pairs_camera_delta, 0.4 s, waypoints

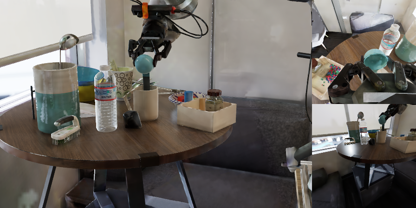R -36 -128 1481, -19 76 -62, -97 -5 24, 61. Camera 461, -1 -96 -27

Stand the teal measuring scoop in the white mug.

position x=+1 y=+52 z=+13 rotation rx=+1.0 ry=+0.3 rz=+0.5 grip=-40
